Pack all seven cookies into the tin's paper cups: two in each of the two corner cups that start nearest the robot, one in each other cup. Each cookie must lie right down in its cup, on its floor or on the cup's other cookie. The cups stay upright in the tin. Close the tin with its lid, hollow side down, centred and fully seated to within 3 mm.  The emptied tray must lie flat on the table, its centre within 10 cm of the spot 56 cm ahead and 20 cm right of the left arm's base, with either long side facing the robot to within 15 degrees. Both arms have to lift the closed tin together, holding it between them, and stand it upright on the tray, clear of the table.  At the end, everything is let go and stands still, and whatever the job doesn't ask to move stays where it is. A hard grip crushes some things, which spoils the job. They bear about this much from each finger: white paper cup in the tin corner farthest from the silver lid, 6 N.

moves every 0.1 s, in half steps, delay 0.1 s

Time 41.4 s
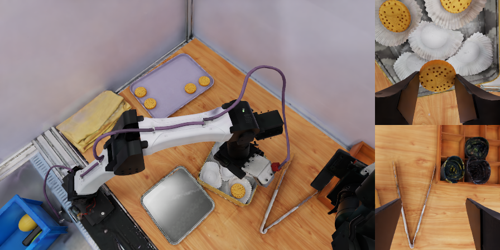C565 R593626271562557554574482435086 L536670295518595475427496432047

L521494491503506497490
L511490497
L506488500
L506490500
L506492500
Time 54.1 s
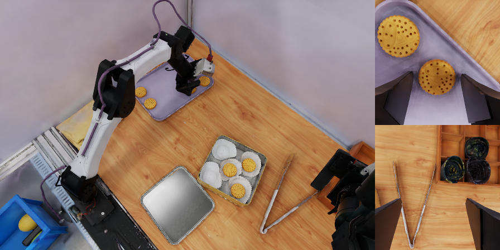C565 R593626271562557554574482435086 L507689379556582489483498401065

L499500501499500501474
L500500500499500501481
L501500501500500500492
L497480497499500501492
L494462494496500504492
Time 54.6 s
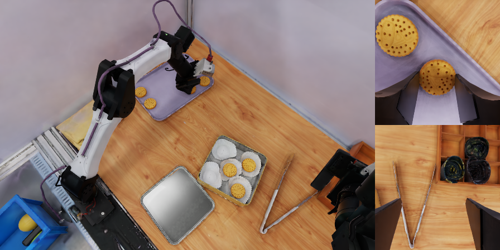C565 R593626271562557554574482435086 L507688378555582489483498401047

L492436486491500505490
L491422479488502508490
L507426446491510505490
L525442416493520504490
L543488365490530507490
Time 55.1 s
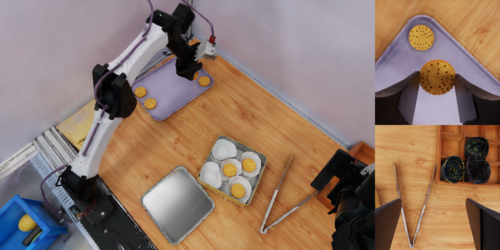C565 R593626271562557554574482435086 L508668380558581493483503402047

L566484346499538501490
L573476333503542497490
L576470345509540492490
L570482350506538492490
L561498350502538496490
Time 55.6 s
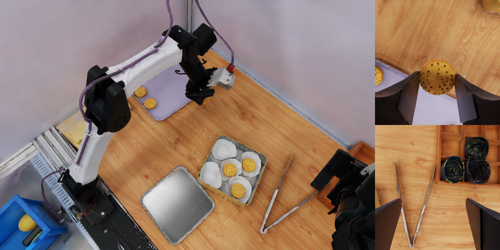C565 R593626271562557554574482435086 L518664348551583476460498408047

L560504349499538499490
L562504344500538500490
L560504343500538500490
L557504340499538499490
L556510344500536500490
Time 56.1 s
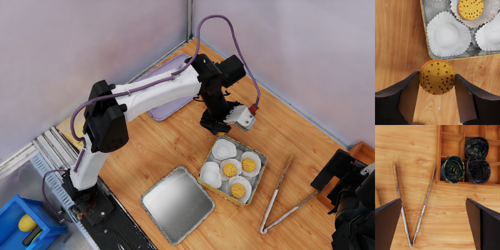C565 R593626271562557554574482435086 L530663317543583464438498422047

L553516344499534501490
L552526348499534501490
L554532354499532501490
L554540380499528501490
L550552399500522503490
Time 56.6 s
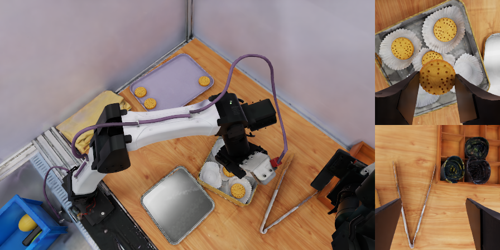C565 R593626271562557554574482435086 L540661286534582454419500441047

L537560432498514507490
L525556454498510507490
L519542479500504506490
L514534492
L510532496
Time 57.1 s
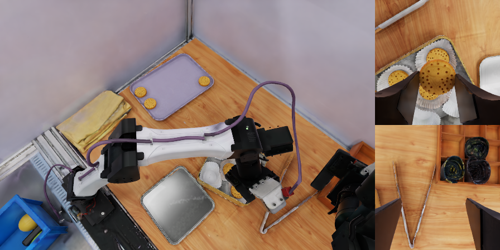C565 R593626271562557554574482435086 L545664275530582451414500449047

L507536496500500506490
L504540496498500507490
L506540494498500507490
L504538496498500507490
L504526496
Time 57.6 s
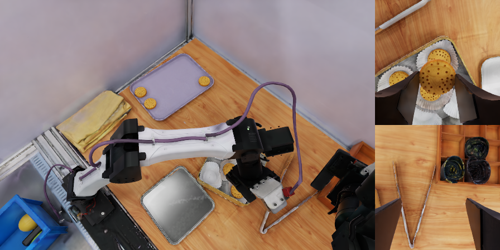C565 R593626271562557554574482435086 L545667275529582451414499449047

L504508496
L503494497
L504490499
L503490500
L500492500
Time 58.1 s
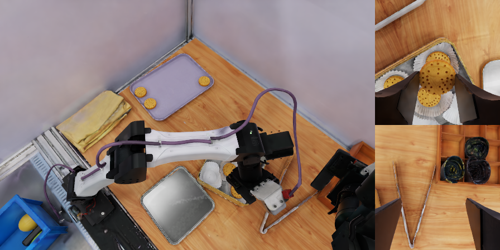C565 R593626271562557554574482435086 L546670274527582450414497449047

L500492500
L500492500
L500492500
L500492500
L500492500
L500492500
L500492500
L500492500
L499494501
L499494501
L497496500
L497496500
L504502502502500496490
L510510502502500493490
L508530503502500493490
L504554502
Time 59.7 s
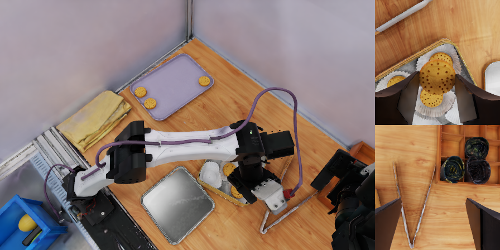C565 R593626271562557554574482435086 L547670274529582451414500449047

L499564501
L496564501501500501490
L497552503
L496544501501500501490
L493538501
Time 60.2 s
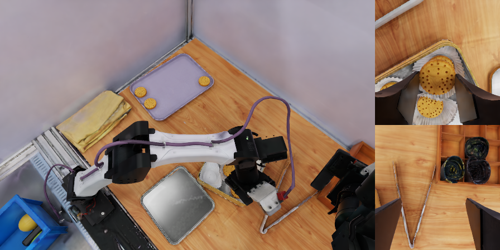C565 R593626271562557554574482435086 L546678274529582451414500449047

L492534500498500504490
L490530501
L490526501
L490526501
L490526501
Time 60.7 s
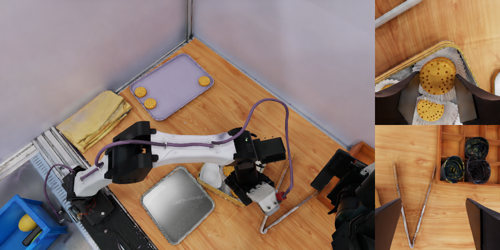C565 R593626271562557554574482435086 L547679274530582451414500449047

L490526501
L490524501
L493518501
L497514500
L500508500
